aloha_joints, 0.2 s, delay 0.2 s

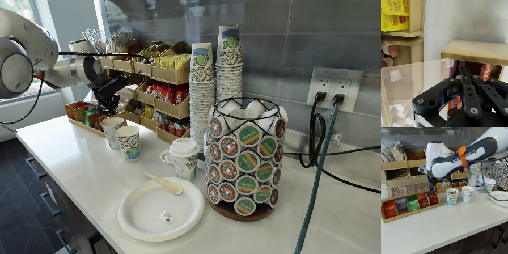R joints 4 56 13 -59 -20 130 -51, 832 163 82, 28 -2 -96, -91 32 -27, 1. Camera 38 -473 453, 86 29 -42, 30 -95 -4
[0.077, 0.976, 0.231, -1.030, -0.356, 2.267, -0.883, 0.01]

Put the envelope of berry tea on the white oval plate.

[0.076, 0.958, 0.227, -1.059, -0.358, 2.276, -0.872, 0.00]
